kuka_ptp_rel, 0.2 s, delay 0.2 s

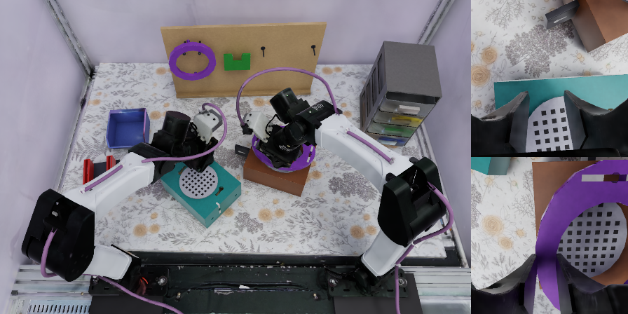R joints 33 97 80 -52 -15 -33, 289 -79 143, 14 42 -90, 94 -34 -1, 21. L joints -27 81 49 -12 13 11, 318 113 126, 54 -51 -67, -68 -73 1, 38. Camera -173 12 972, 50 2 -87, 1 -100 -2

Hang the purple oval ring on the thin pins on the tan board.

R: PTP_REL {A1 0.02, A2 0.08, A3 0.05, A4 -0.04, A5 0.01, A6 0.02}
R: GRIP(0.0)
L: GRIP(38.4)
